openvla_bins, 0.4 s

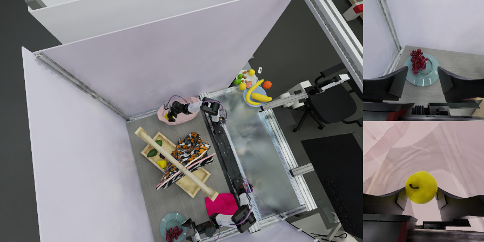R -112 -32 1439, -79 31 52, 4 -83 56, 74. L 26 798 1132, -93 36 -2, -36 -93 11, 85. Camera 1432, 0 -23 -97

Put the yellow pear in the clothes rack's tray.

149 111 97 128 128 127 127 128 128 128 128 128 128 255
